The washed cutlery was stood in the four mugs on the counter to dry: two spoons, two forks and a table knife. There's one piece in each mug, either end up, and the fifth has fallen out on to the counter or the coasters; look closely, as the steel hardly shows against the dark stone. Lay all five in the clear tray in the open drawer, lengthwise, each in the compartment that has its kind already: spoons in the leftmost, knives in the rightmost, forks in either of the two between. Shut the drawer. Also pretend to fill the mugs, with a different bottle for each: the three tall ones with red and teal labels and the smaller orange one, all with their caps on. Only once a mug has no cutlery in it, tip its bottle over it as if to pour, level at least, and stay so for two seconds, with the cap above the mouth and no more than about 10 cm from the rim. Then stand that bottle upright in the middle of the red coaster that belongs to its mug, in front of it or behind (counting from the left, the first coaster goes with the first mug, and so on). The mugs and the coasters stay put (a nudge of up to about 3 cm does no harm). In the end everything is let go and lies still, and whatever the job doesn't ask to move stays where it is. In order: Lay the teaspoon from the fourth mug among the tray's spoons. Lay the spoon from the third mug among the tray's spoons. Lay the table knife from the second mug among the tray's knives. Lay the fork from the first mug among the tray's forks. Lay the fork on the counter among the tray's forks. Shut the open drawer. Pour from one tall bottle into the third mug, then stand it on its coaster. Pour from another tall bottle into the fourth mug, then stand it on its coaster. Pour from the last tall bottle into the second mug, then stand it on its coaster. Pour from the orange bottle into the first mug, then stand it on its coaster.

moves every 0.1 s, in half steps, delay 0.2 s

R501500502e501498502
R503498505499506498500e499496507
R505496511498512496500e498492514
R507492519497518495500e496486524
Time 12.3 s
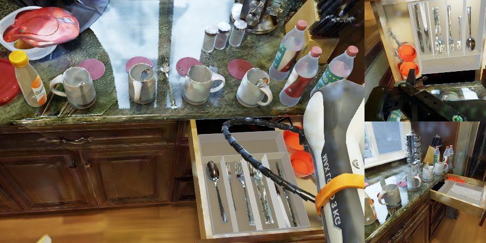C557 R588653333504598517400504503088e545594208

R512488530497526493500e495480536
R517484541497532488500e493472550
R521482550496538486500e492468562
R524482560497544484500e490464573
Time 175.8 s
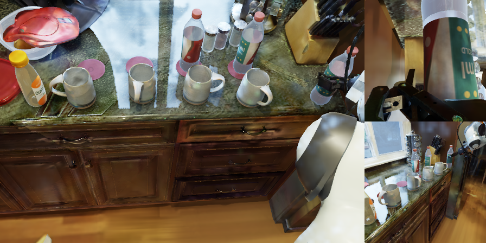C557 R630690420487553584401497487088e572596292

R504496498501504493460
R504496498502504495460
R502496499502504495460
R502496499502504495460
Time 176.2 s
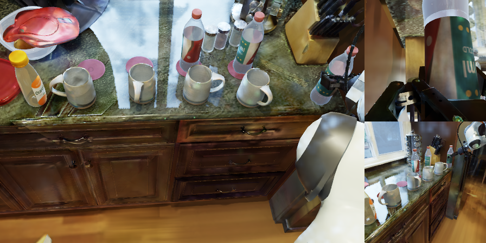C557 R630690420487553584401497487063e572596292

R499496498502504495460
R495498498501502497460
R494498496
R496498495
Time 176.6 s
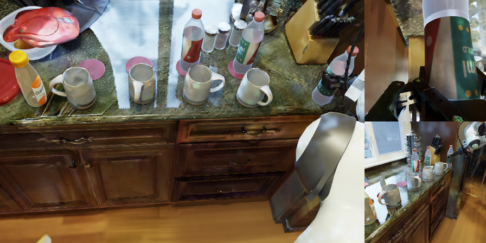C557 R631690420490552585401499489062e572596292

R496498495
R496498495
R496472495
R496448495
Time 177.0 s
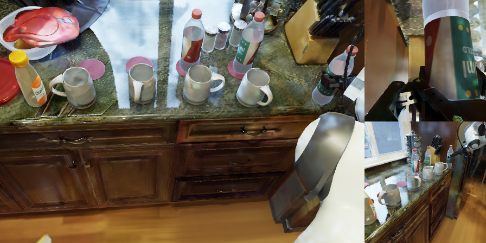C557 R631690420491552585401500489063e572596292

R496414497
R496394497
R496416495
R496450495
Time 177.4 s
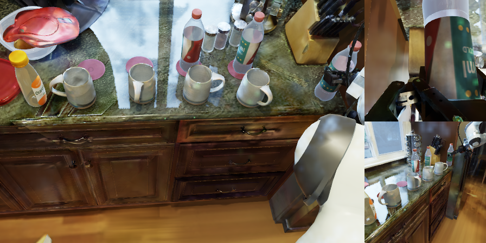C557 R631683420491552585401501489063e570594290

R497484495495500503490
R498506496493500503490
R501512497493500503490
R502508499495500504490
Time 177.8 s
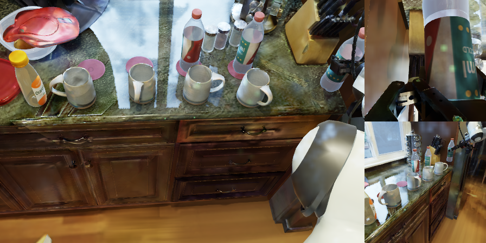C557 R631673420491551586401502489063e568591285

R504504503
R504502503
R504502505
R504500505
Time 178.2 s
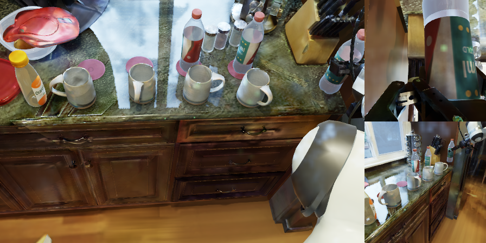C557 R630674419491552585401500489063e568591285

R503500505
R503500505
R501500506
R501500506
R501498506
R502498504
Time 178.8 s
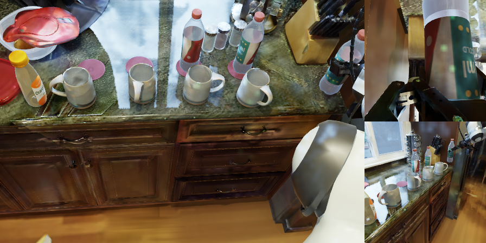C557 R631675419491553584401500489063e568592286

hold
hold
hold
hold
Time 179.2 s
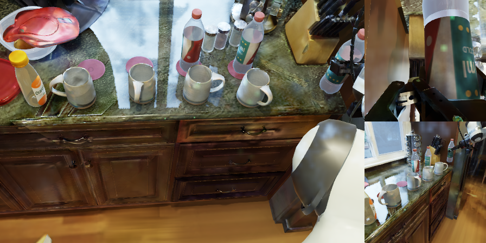C557 R631675420491553584401500489063e568592286

hold
R470468512491496486490
R443438525483490473490
R422426531479490466490
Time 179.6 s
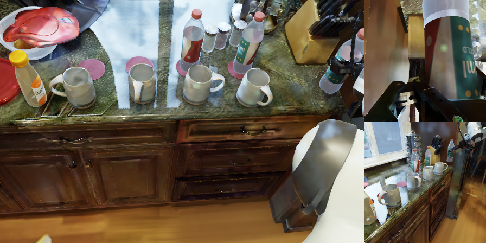C557 R631674420490553584401500488063e568592286

R410422529483492464490
R413432521484494466490
R418450510484494466490
R422462504482494467490
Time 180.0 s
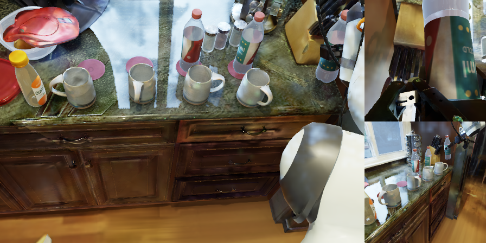C557 R620666426492563578403513480063e563590285

R428470497485496467490
R422472495485494467490
R417474493484494466490
R422476490487494468490
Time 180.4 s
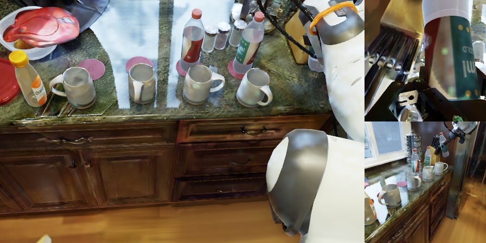C557 R609660429498570571407525473063e559589283

R420476489487492468490
R416478487486490467490
R427482486489492472490
R419486483486490471490
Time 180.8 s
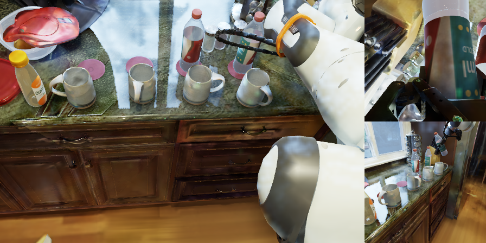C557 R595658431509577563415539465063e556587281

R415488478484490470490
R424488479485490472490
R415488480485490472490
R412488482481488469490
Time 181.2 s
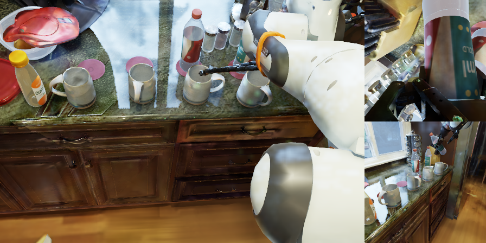C557 R584657431519580557424549457063e553587280

R422488486485490472490
R416490487485488472490
R413492484484488470490
R422494486485490472490
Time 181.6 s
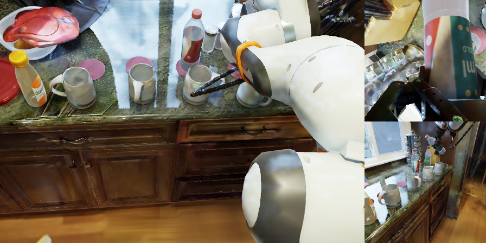C557 R572657428528581551434555448063e551586279

R415498485484488470490
R411502485483488468490
R420506489485488472490
R415512489483488473490
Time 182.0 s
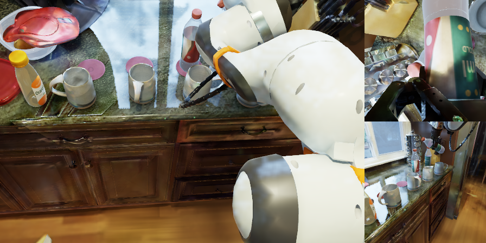C557 R561658425538581545446559440063e548586279

R413516488482486471490
R419516488485488472490
R413518484484488470490
R411522480484488470490
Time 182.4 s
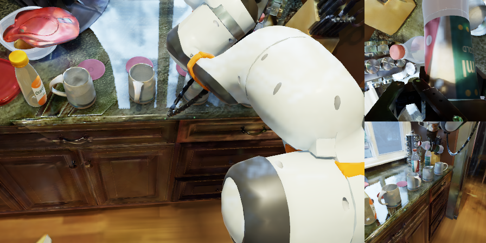C557 R550660422548578540459560431063e545587281

R414522481482488471490
R410526478482486471490
R411530476482486471490
R413532475483488473490
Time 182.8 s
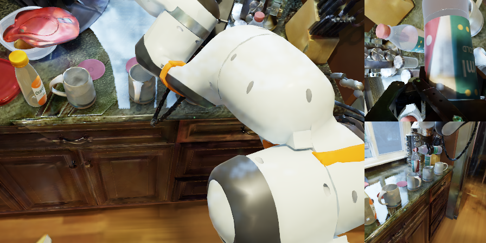C557 R538664418558574535472559424063e541589285

R432524482488490479490
R441522484490492483490
R451518486490492485490
R456518486491492486490
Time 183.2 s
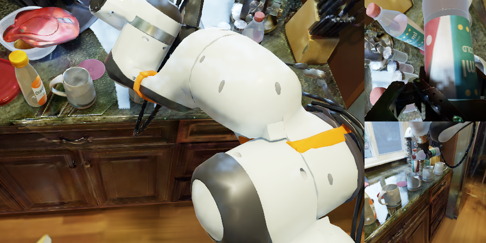C557 R528668414565569533482556419063e537591288

R456516486492492488490
R461514488493494490490
R464510488494494492490
R467508491494494492490
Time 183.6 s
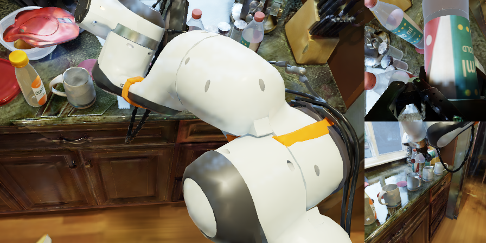C557 R523672411569565531488553416063e534593291

R469508490495494494490
R469508490495494494490
R469508490495494494490
R472504493497494493490
